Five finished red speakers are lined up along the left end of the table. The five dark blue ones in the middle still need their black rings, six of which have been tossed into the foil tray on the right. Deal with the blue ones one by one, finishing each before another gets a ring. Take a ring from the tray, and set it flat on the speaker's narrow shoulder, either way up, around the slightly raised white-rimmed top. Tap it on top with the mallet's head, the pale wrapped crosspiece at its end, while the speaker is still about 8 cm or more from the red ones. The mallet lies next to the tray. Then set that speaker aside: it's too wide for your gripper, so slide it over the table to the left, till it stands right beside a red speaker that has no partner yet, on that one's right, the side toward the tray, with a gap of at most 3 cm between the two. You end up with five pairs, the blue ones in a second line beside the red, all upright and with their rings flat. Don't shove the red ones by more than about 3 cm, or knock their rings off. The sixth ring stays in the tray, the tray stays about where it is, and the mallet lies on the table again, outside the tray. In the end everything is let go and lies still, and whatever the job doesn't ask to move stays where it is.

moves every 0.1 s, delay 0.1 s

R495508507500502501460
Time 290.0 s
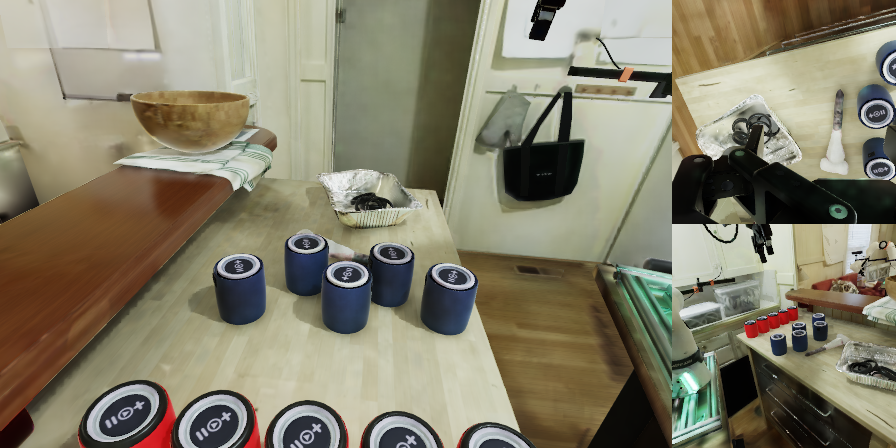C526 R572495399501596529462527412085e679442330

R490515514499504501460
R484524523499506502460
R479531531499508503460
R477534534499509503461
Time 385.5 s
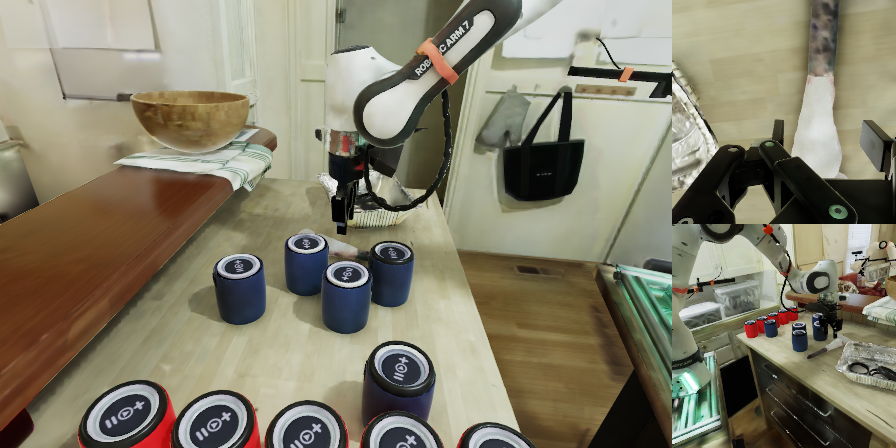C526 R507589425503600509473510404057e598463376

R502498499
R503499499
R503499499
R502499499
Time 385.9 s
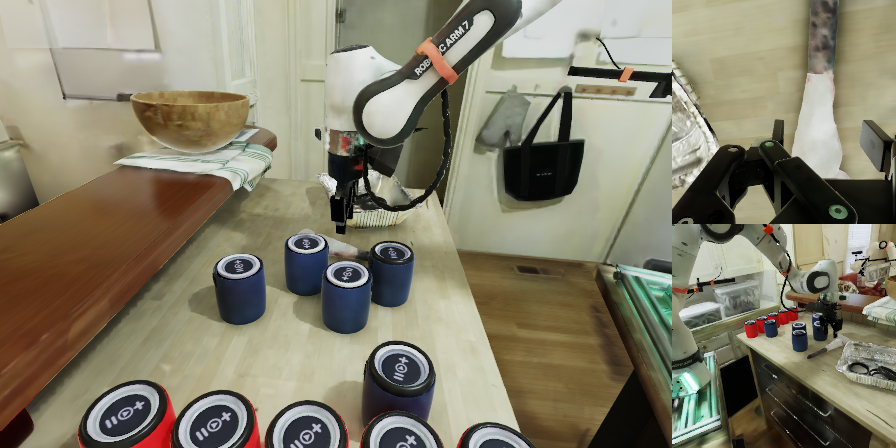C526 R507589425503599509473510404057e598463376

R502499499
R502499499
R502499499
R502499499
R502499499
R502499499
R502499499
R502499499
R502499499
R502499499
R502509499
R502520499
R501529500
R498533502
R495534503
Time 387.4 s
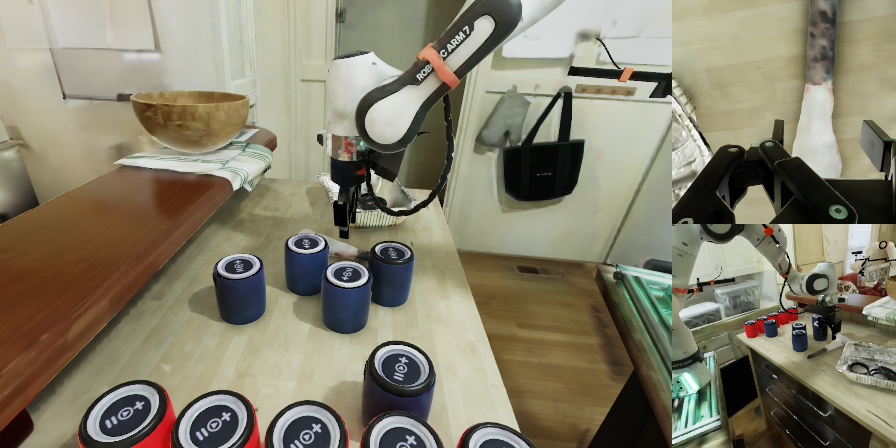C526 R509593424505599509473510404057e597464376

R493530504
R492526504
R492522504
R491519504
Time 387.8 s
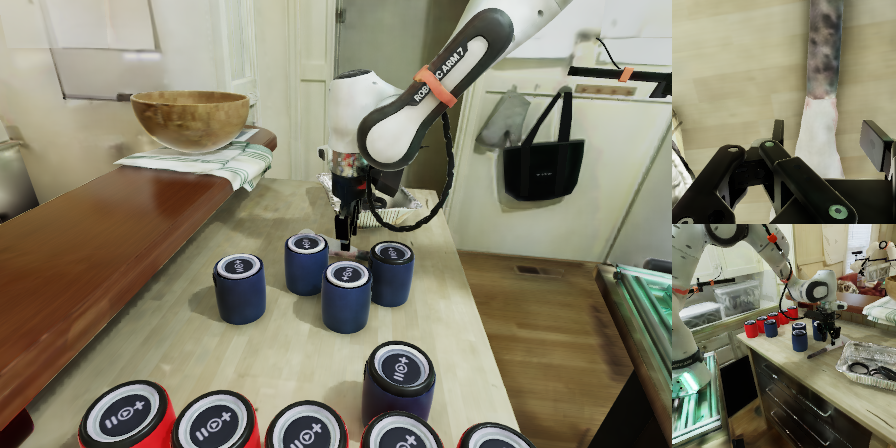C526 R510600424505600509473510404057e595467377

R491518504
R490517504
R490518505
R490516505
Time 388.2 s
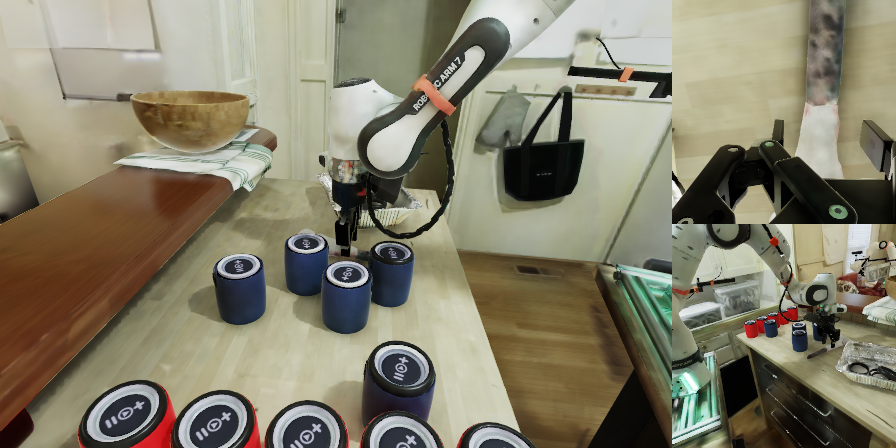C526 R510603424505600508473509404057e594468378

R490514505
R489511505
R489509505
R489508505
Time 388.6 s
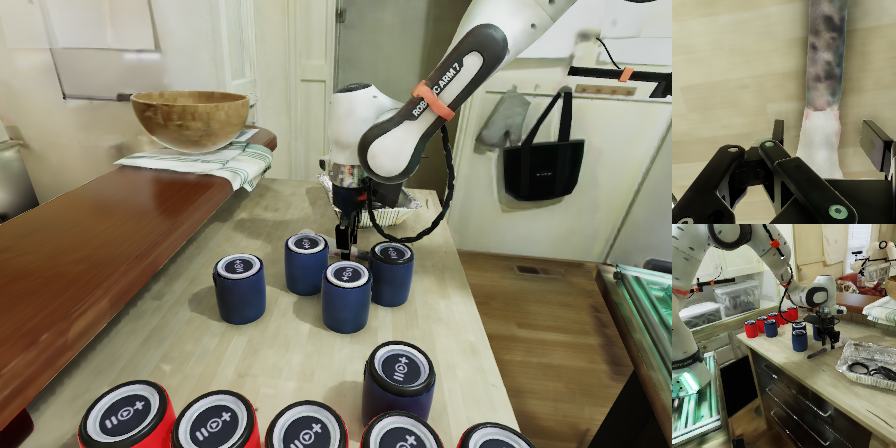C526 R510604424505600508473509404057e594469378

R489508506
R491507505
R493506504
R496504502
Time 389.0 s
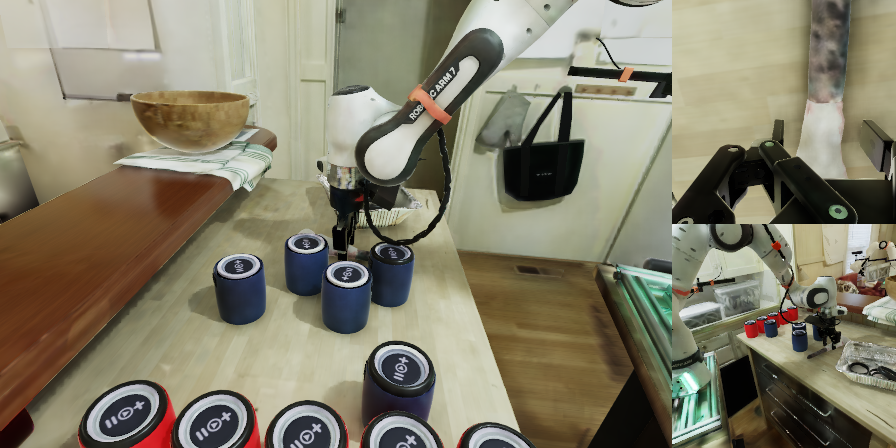C526 R508606425504600509473510404057e593471379

R498501501
hold
R501498500
R502498499
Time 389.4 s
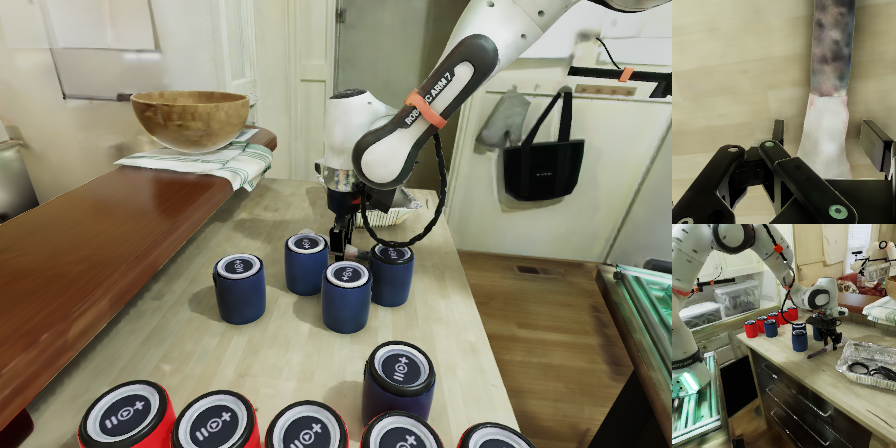C526 R507607425503599509473510404057e592472379

R502498499
R502498499
R502498499
R502498499
R502498499
R502498499
R502498499
R502498499
R502498499
R502498499
R502498499
R503499499
R503499499
R503500498
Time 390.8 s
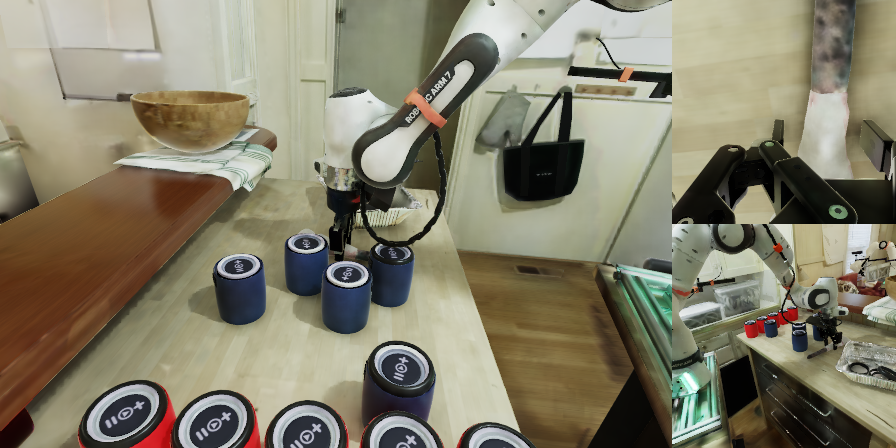C526 R507606425503599510473510404057e592472379

R502500499500500500460
R502500499500500500460
R501500499500500500460
R500500500500500500460
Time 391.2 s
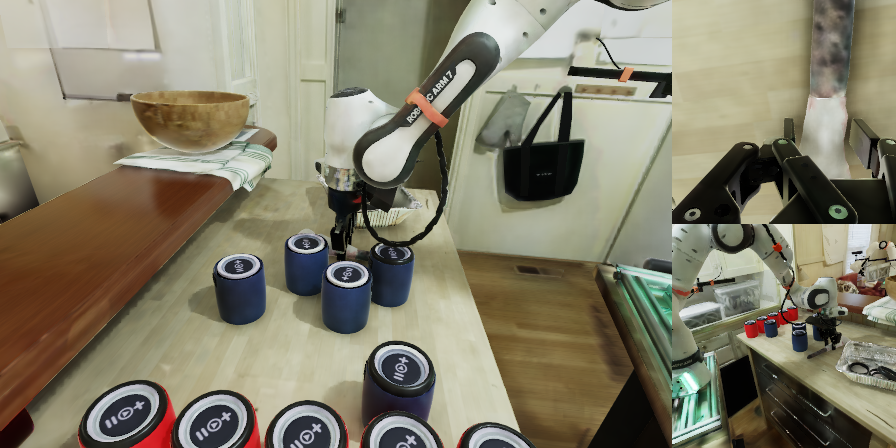C526 R507606425504599509473510404036e592471379

R500500500500500500464
R500500500500500500464
R500500500500500500464
hold
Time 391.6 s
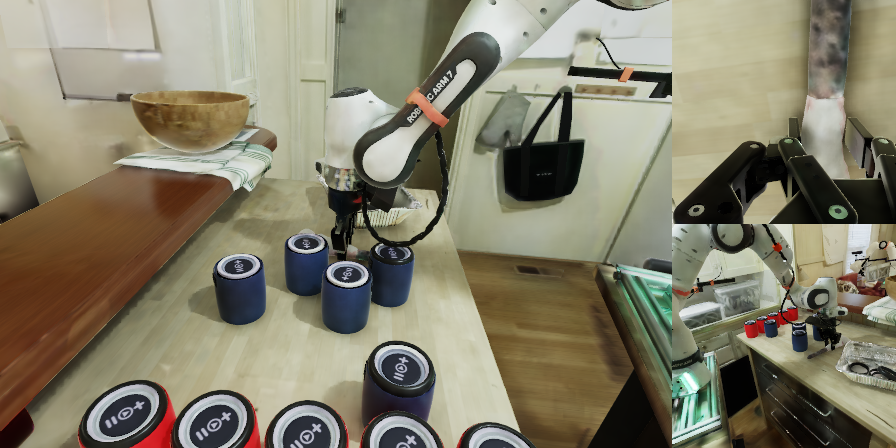C526 R508606425504599509473510404036e593470378

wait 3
R501489500
R502477499
R503456499500500499490
R503436498499500498490
R502421498499500496490
R501415496498500496490
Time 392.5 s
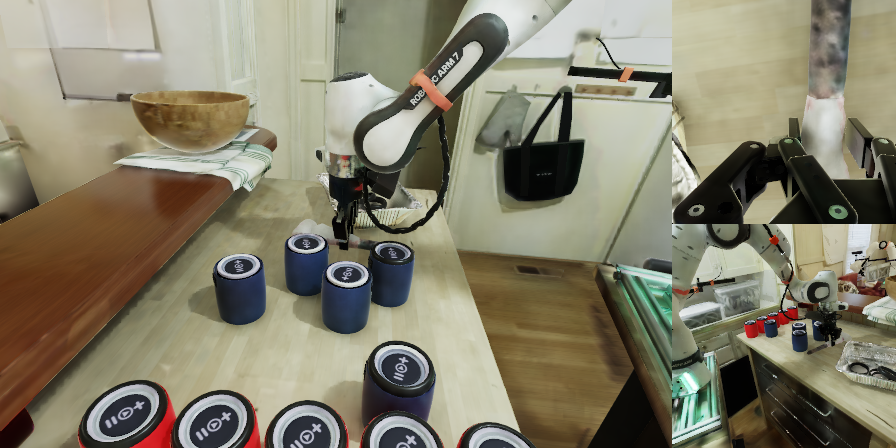C526 R509594426506599510472511405036e596465376

R504416491497499495490
R506420488496499495490
R514440480495499495490
R520459473495498496490
